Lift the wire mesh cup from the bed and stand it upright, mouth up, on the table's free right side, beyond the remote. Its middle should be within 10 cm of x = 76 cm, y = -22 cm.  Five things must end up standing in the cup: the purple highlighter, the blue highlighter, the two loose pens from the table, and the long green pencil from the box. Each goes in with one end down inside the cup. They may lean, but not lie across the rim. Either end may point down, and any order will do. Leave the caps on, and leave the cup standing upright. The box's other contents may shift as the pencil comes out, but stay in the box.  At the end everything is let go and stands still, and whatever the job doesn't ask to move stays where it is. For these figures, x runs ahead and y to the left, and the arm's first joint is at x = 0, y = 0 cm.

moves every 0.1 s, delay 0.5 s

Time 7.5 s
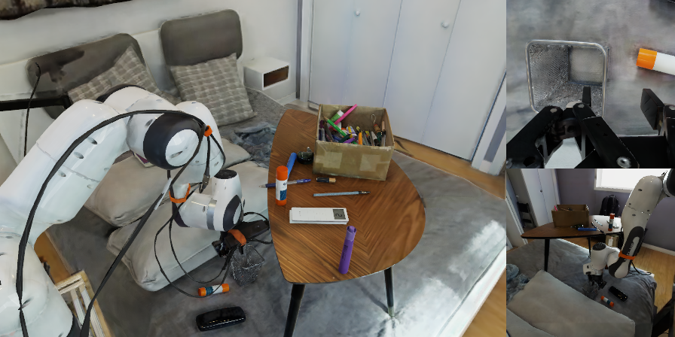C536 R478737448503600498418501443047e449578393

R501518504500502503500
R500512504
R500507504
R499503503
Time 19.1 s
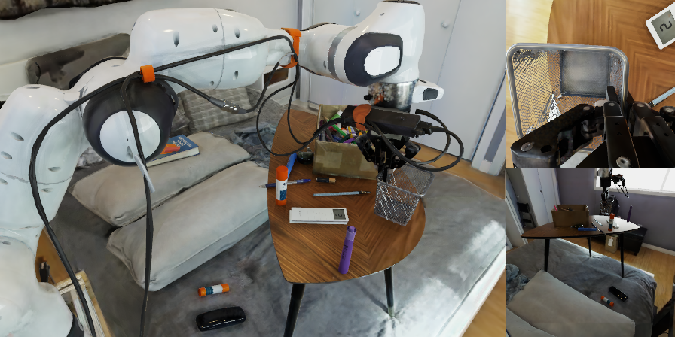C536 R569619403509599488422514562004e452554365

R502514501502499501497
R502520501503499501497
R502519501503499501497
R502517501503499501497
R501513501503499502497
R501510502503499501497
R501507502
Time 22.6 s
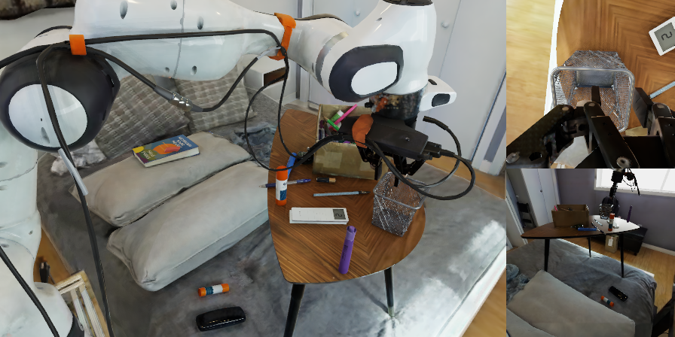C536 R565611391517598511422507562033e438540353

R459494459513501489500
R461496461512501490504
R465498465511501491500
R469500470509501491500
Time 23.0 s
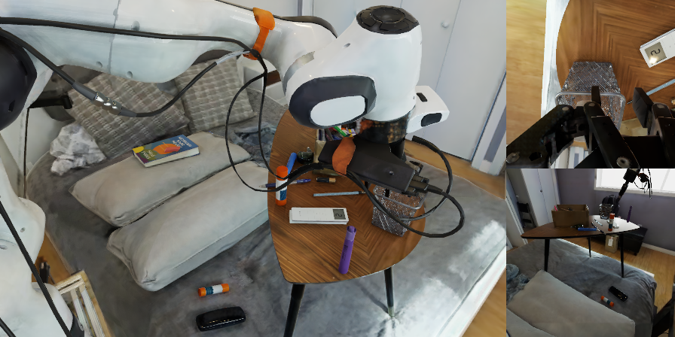C536 R557608381524593527421503562033e424532346

R473502475507502492500
R478503482504502494500
R482507487503502495500
R486510490503502496500
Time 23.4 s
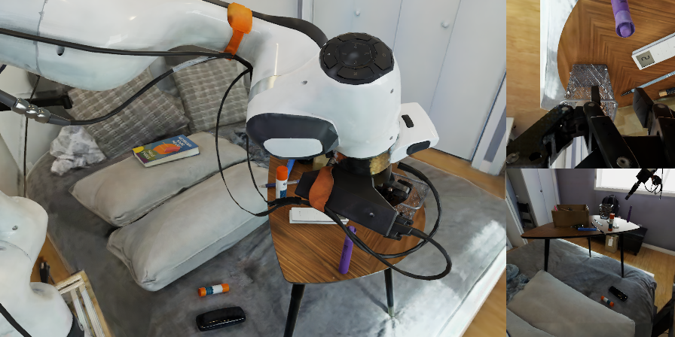C536 R549605370531586541421500561035e411528342

R488513490502502496500
R489514490502502497500
R489513490502502497500
R491512492501502497500
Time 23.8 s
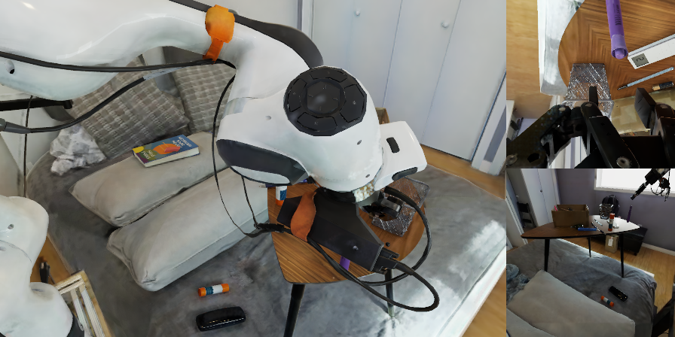C536 R544605364536580548421499561037e405527339

R492512494500503497500
R493510495499503498500
R493508496499502498500
R494506496499502498500
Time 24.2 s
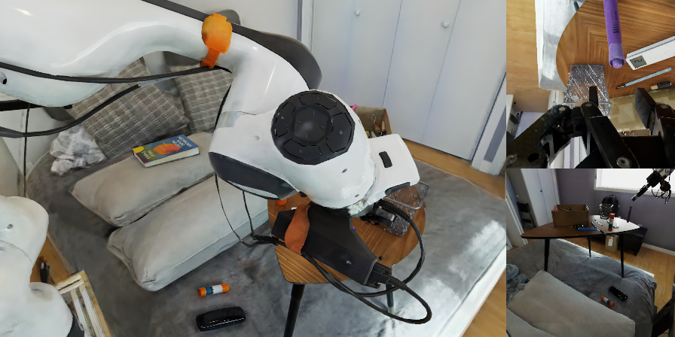C536 R543607363537578551420498560037e404527339

R494505496499502498500
R494505496499502499500
R494505496499503499500
R494504497
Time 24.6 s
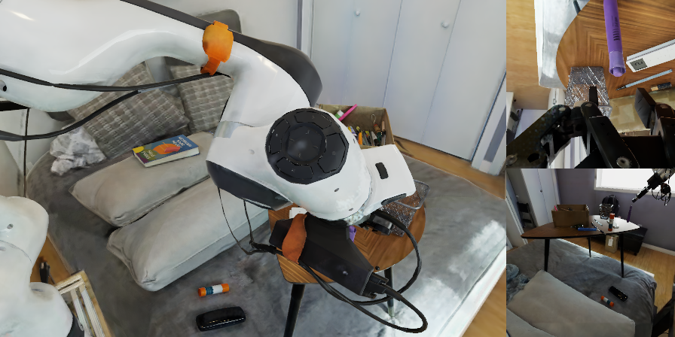C536 R542609362538577552421498561037e404527339

R494502499
R495499500
R497498500
R499498500
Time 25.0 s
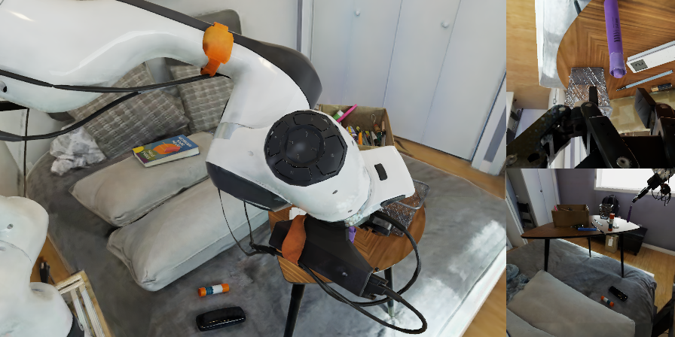C536 R542610362538577552421498561037e403527339

hold
hold
R502501500
R502501500
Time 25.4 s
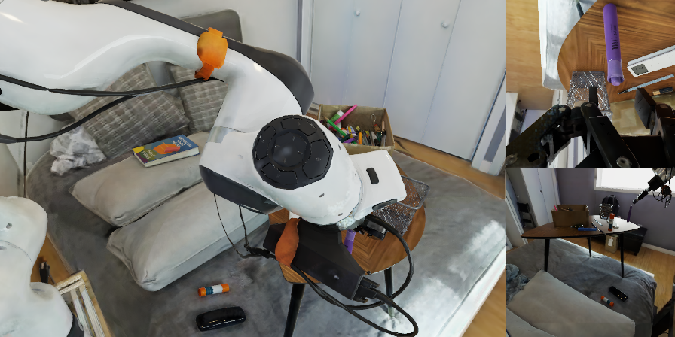C536 R541611361540577551422499562037e402527338

R502501500
R502501500
R502501500
R502501500
R502501500
R502501500
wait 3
R502499500
R502499500
hold
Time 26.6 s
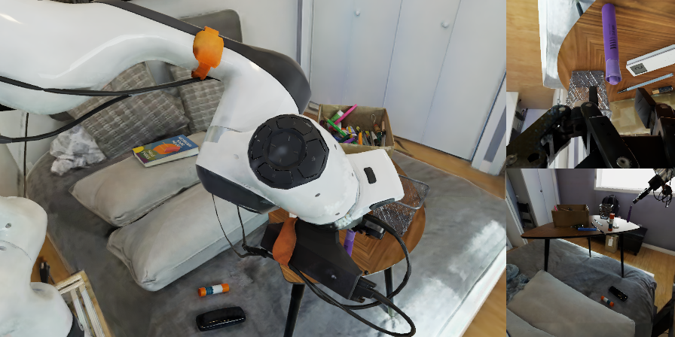C536 R540610361540577551422499562037e401526338

hold
hold
hold
hold
R499506500
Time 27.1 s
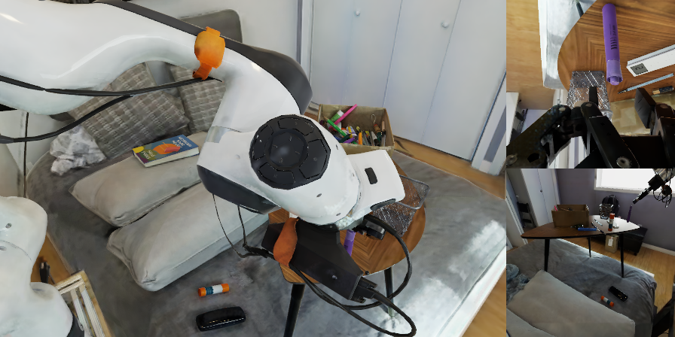C536 R541610361540577551422499563037e401527338

R499511500
R501519502
R503525504
R503524504
R501521504498498498500
R499514502498498498500
R498507500498498498500
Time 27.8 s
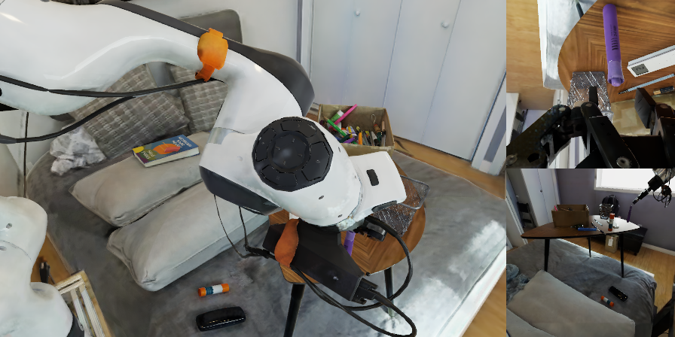C536 R541612361539577551422498563037e403527338

R497503499499498498464
R497501499499498497464
R497501499499498497466
R496501499499498498476
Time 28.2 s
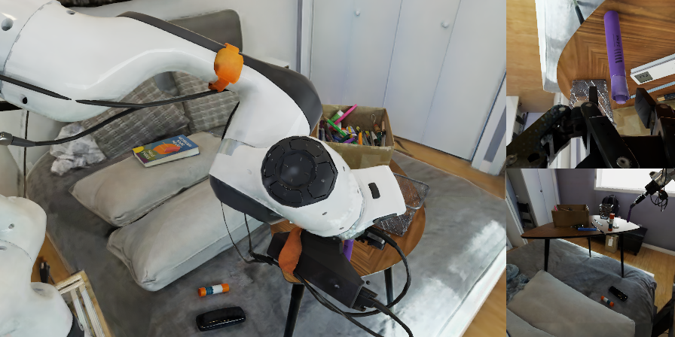C536 R543618363539577551423497563037e406527339

R496502499499499498485
R496502499499499499485
R495502499500500499485
R496502499
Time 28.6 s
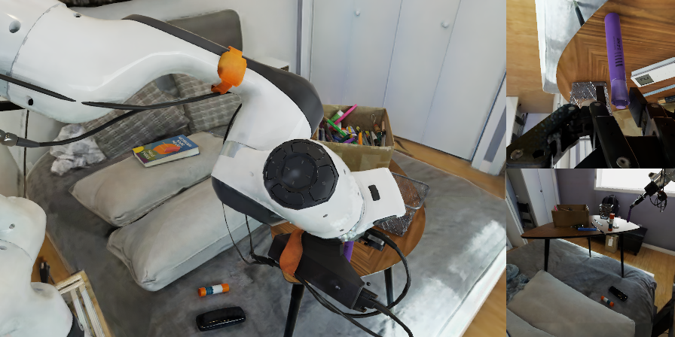C536 R543619363539577550422498563020e407527339

R496502499
R497502500
R497502500
R498497500
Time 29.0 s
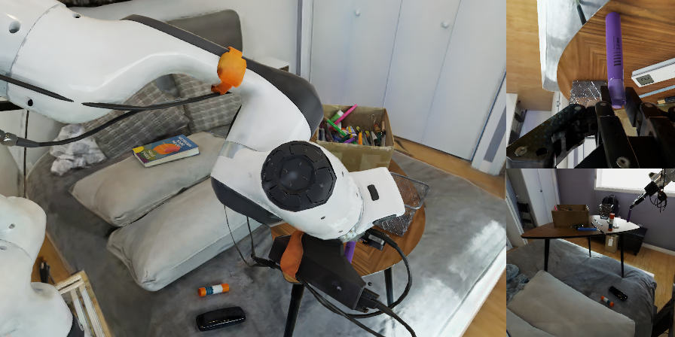C536 R543619363540577551422500562016e407527339

R497493499
R496480497
R495466495
R498448498
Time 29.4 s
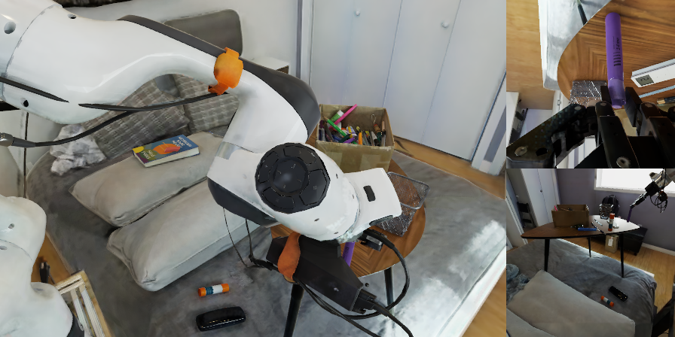C536 R542619363541576550422500562016e406527339

R501433501500500502490
R511426512
R520426521499500502490
R529433531498501503490
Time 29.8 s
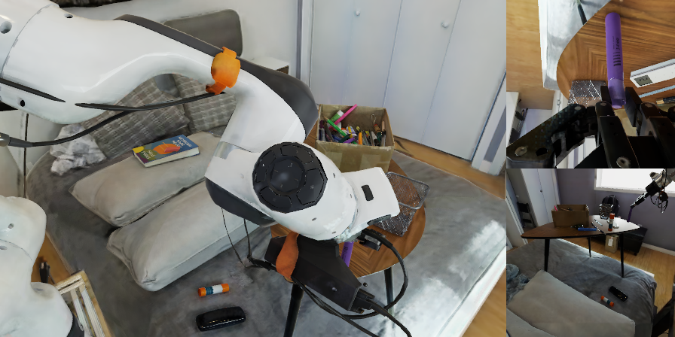C536 R542618362541576550422501562016e405527339

R535442538497501503490
R539457540496501504490
R542471538496501504490
R543482536495502504490
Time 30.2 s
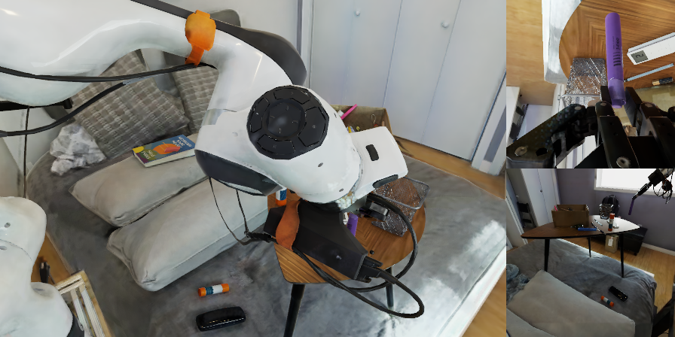C536 R542601364542576550421503562016e400526338

R543490534495502504490
R543494535495502504490
R544496536495502504490
R545498536494502503490
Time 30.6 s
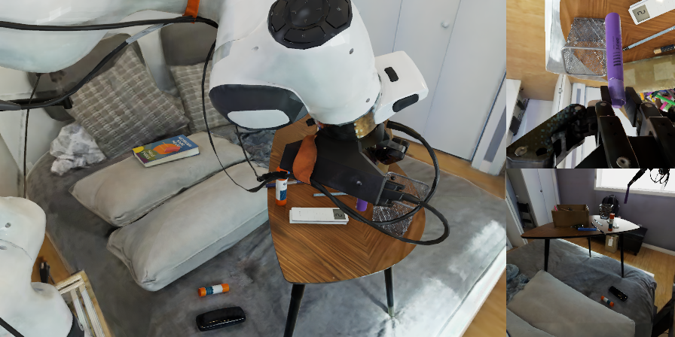C536 R548584375543577548421505561016e402527340

R543499534493503503490
R540500529494503502490
R533499522495503502490
R529499516495503502490
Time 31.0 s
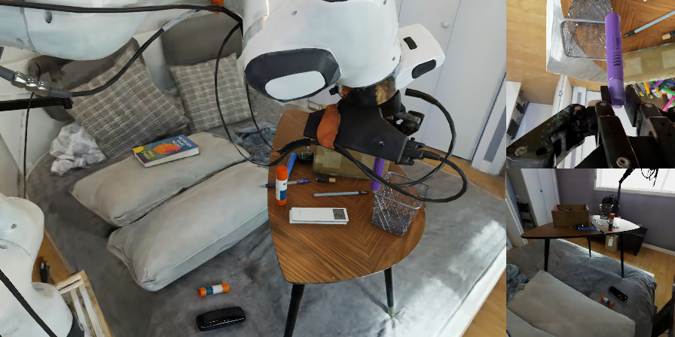C536 R557582387542579545421507561016e411528343

R526498512496503502490
R522498510496503502490
R519499509496503503490
R517500507496503503490
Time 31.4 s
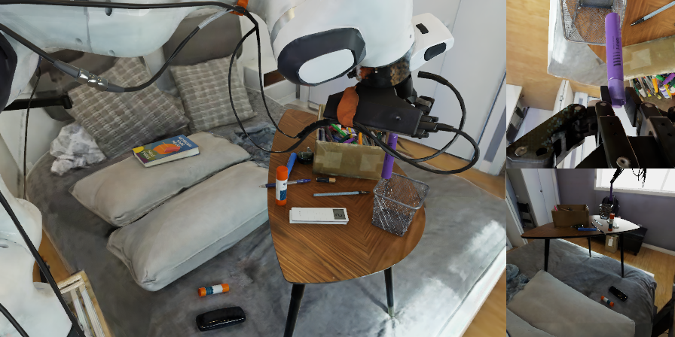C536 R566583398541582540421511560016e422531347

R515500505497503503490
R514500504497503503490
R513500503497503503490
R513500503497503503490
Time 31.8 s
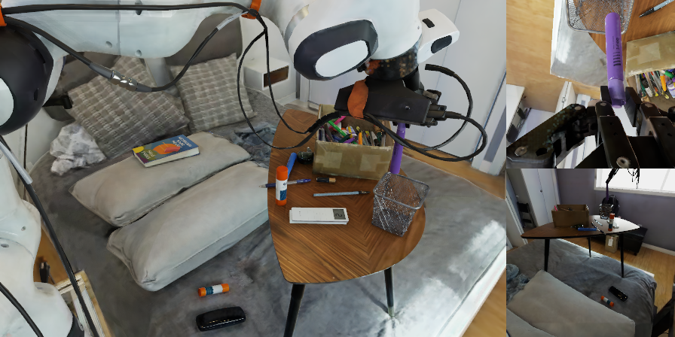C536 R571583403542583537421513560016e427533350

R511500502497503503490
R509499500498503503490
R508499498498503503490
R507499496498503503490
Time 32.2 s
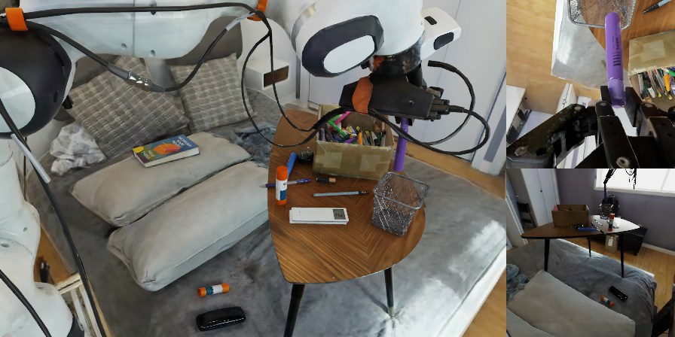C536 R574584405542583536421515560016e430535351

R506499495498503503490
R506499495498503503490
R506498496499503502490
R506498497
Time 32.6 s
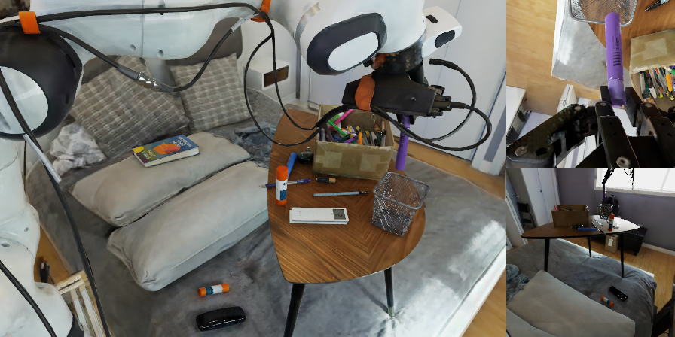C536 R575584407542584535421515559016e432536352

R504498497
R502498498
hold
hold
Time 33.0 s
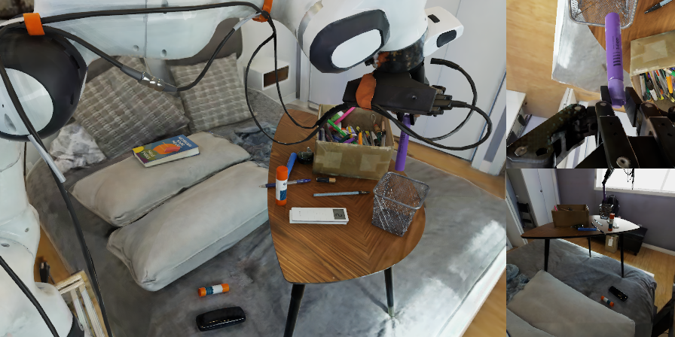C536 R575584407541585533422515560016e433537353

hold
R498501500
R498501500
R498501500
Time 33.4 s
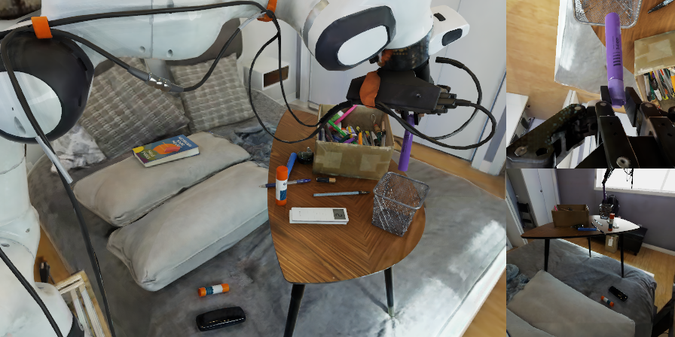C536 R577584406541585532423514562016e435538353

R498501500
R498501500
R498501500
R498501500
R498501500
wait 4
R499498500
R499498500
R499505500
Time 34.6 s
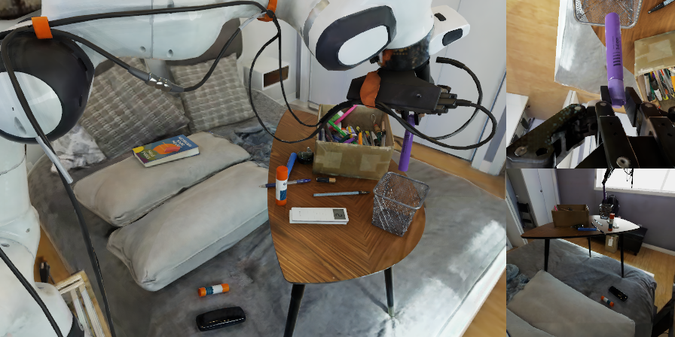C536 R577584406541585532423514562016e435538353

R499513500
R500527500
R502538501
R502534501
R503537501
R504539501
R505532502501498498490
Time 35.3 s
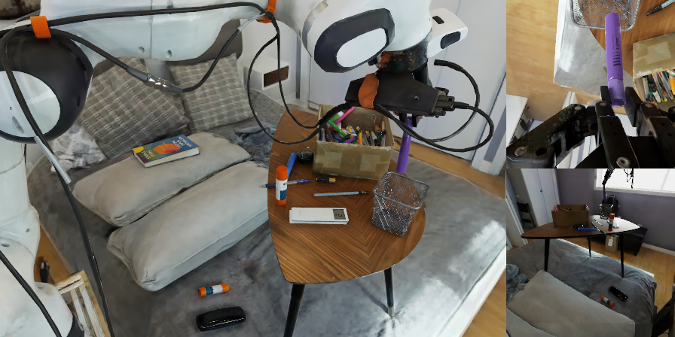C536 R576586406540586532422514562016e434537353

R506535503501498498490
R507537503502498498490
R507536503502498498490
R508534503502498498490
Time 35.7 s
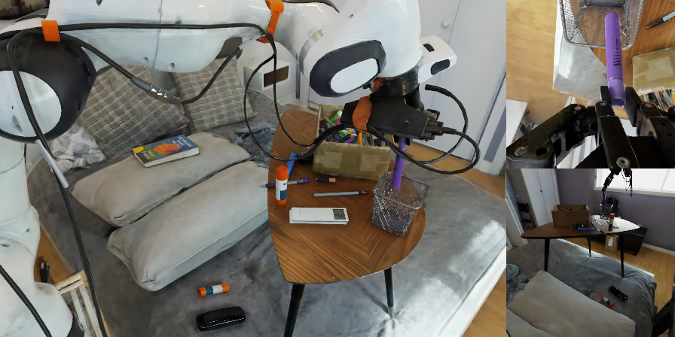C536 R575597406540586531423514562016e434537353

R508525502
R508517503
R508509502
R508503503
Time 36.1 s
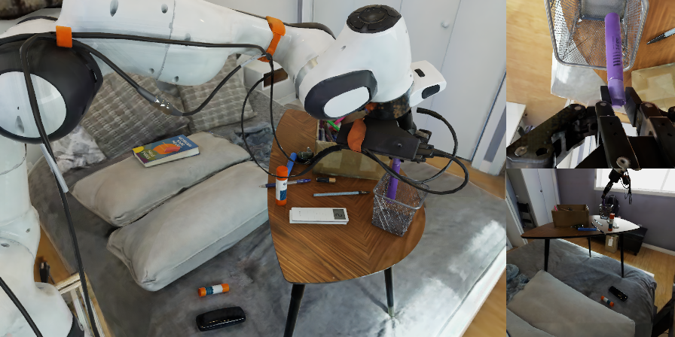C536 R575607406540586531422514561016e435538354

R508501503502499498518
R509500503502499498518
R508501502502499498518
R508501502502500498509
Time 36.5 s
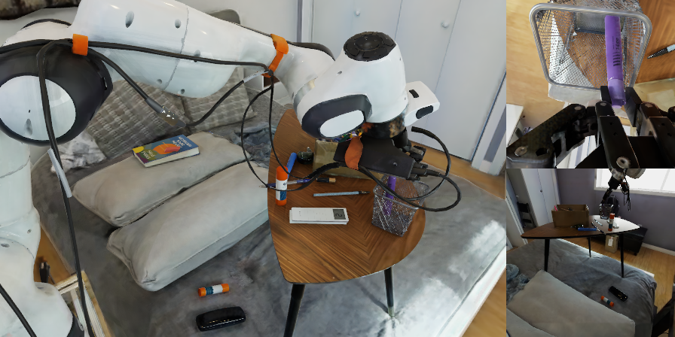C536 R575615406540586531422514561016e436539354

R508501502
R506502502
R504501502
R503500502
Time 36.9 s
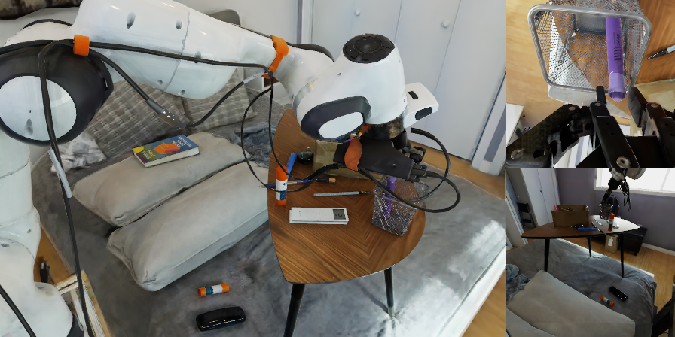C536 R575615406540586531422515561029e437539354

R503498501
R502498501
R502498501
R499494499
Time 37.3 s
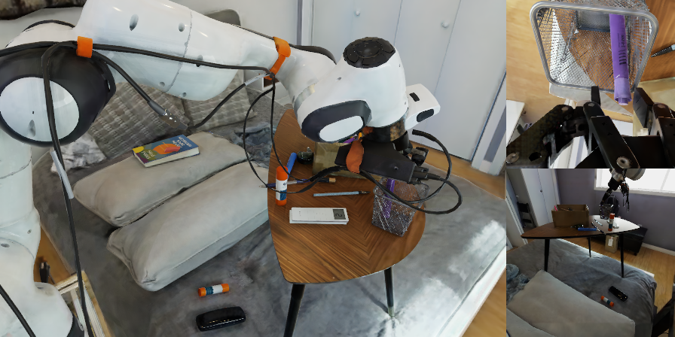C536 R576616406541585532422515561033e437539354

R496489497
R486476494499499501500
R477464491
R463472498498496504500
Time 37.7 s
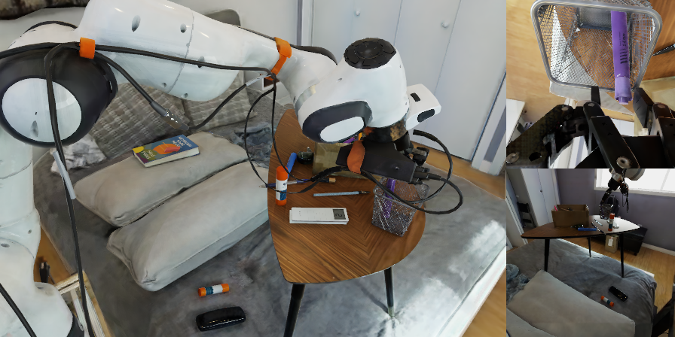C536 R577616406542585532422515561033e438540354

R452484505497494505500
R446499511496493505500
R444513516495493505500
R443519518494493505500
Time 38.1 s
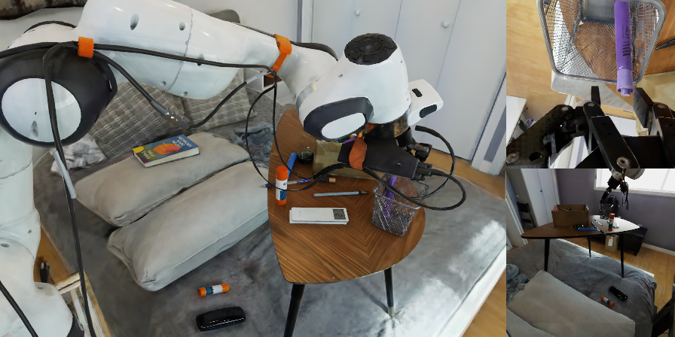C536 R577613407543584533422516561033e437539354

R444521517494493505500
R456515508494495503500
R458514507495495503500
R457515508494495502500
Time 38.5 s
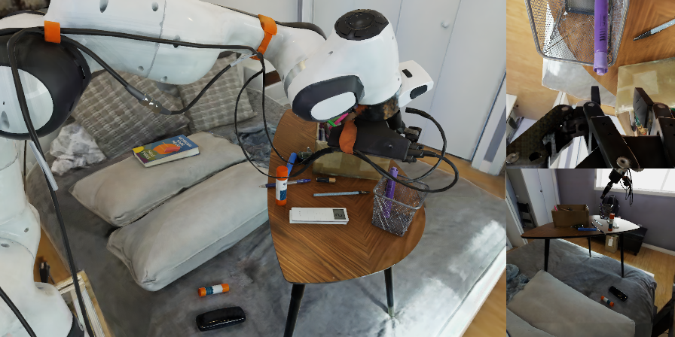C536 R569606410539585535419514557033e431536353

R453517512494494503500
R461513508495495502500
R460513509495495502500
R459513509495495502500
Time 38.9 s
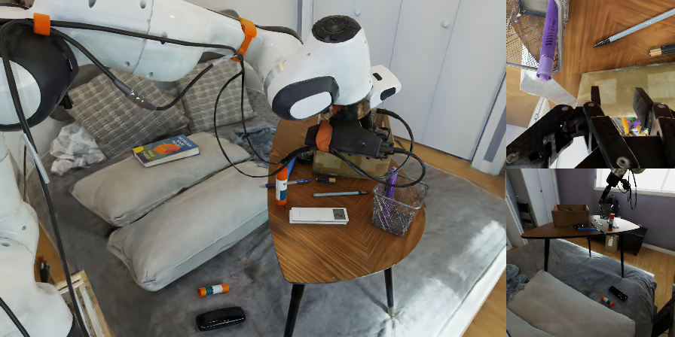C536 R557612418533587535415512550033e427534354

R455516512495494502500
R463512507495496501500
R462512507495495501500
R461513508495495501500
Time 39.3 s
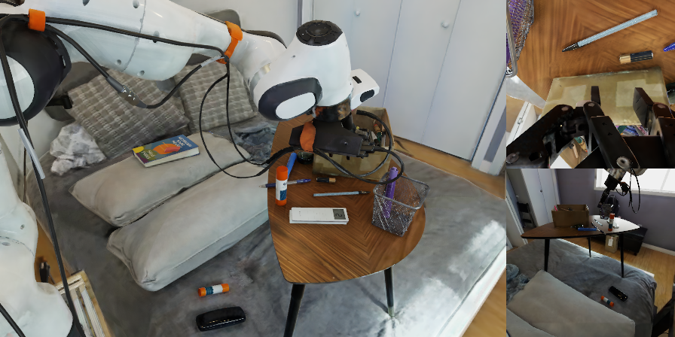C536 R548616424529589535411511545033e424533354

R457515511495495501500
R465512507495496500500
R467514506495496500500
R470515504496497500500
